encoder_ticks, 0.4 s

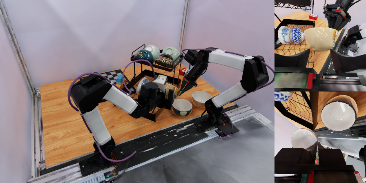R joints 11 56 48 -68 -31 57, 133 -166 161, 10 54 -83, -66 -59 -47, 5. L joints -78 79 28 40 -20 -8, 130 -73 156, 51 -84 -17, -84 -53 9, 79. Camera -548 381 775, 74 -33 -58, -40 -92 0
2168,2687,2591,1277,1698,2701,5,1156,2942,2372,2504,1825,1956,79

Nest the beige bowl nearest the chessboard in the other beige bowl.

2099,2656,2612,1224,1756,2611,0,1286,2801,2253,2462,1987,1892,77
